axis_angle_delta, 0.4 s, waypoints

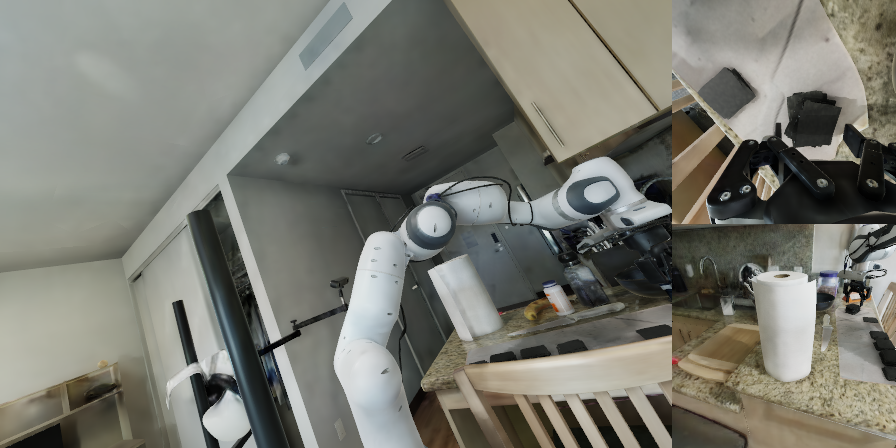R 686 -242 52, -1 -3 -100, 100 -1 -1, 74. Camera -203 -599 346, 41 89 22, 87 -31 -38

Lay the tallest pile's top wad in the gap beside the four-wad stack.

position: 0.3 0.0 -0.8; rotation: 0.53 -0.09 -0.84 3.8; gripper: 7.3
